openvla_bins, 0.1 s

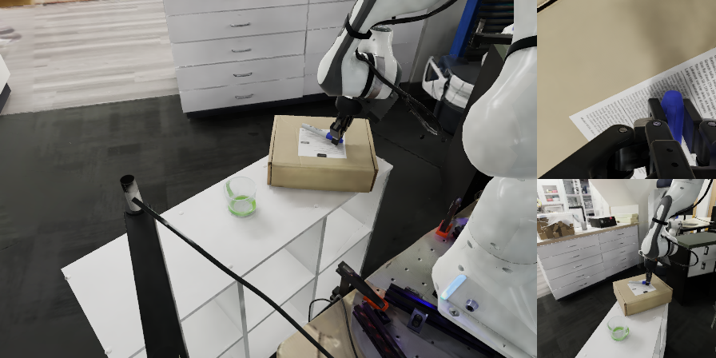R 203 -118 1104, -12 67 73, -56 57 -61, 17. Camera 769, 0 -73 -68

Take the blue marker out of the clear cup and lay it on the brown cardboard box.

128 128 128 128 128 128 12
